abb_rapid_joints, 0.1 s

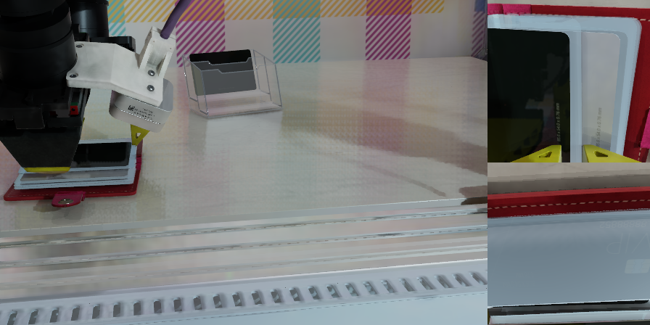R joints 61 145 128 -78 -8 65, 202 118 26, -17 -1 -99, -6 -100 2, 84. L joints -67 75 30 -34 -22 29, 139 137 26, 40 -1 -92, -91 6 -40, 10. Camera -390 60 180, 94 -14 -30, -15 -99 -1
T_ROB_R: MoveAbsJ [61.5,145.1,128.2,-77.9,-8.0,65.2], vmax, fine, tool0;
T_ROB_R: g_MoveTo 84.1;
T_ROB_L: MoveAbsJ [-66.9,75.2,29.8,-33.9,-22.0,29.3], vmax, fine, tool0;
T_ROB_L: g_MoveTo 9.7;

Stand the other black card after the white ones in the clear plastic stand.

T_ROB_R: MoveAbsJ [61.5,145.2,128.5,-78.1,-8.0,65.0], vmax, fine, tool0;
T_ROB_R: g_MoveTo 81.2;
T_ROB_L: MoveAbsJ [-67.1,76.1,29.1,-32.9,-21.7,29.1], vmax, fine, tool0;
T_ROB_L: g_MoveTo 10.4;
